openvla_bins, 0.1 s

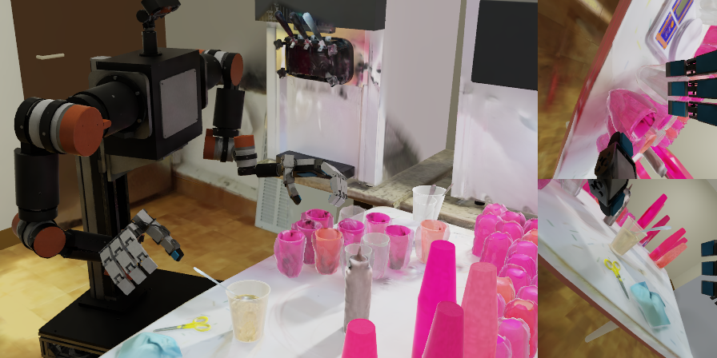R -255 210 1537, 74 67 -4, 35 -34 87, 141, tips -102 -34 150, -163 -199 128, -134 -218 125, -105 -237 123. L 131 66 1945, 2 97 -26, 100 -1 5, 77, tips -102 53 142, -119 147 144, -91 162 142, -60 172 138. Camera 862, 0 -94 -34

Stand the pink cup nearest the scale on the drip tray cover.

128 128 128 128 128 128 252 128 128 128 128 128 128 128 128 128 128 128 128 128 130 126 128 128 128 140 128 128 128 128 128 128 128 128 128 128 128 128
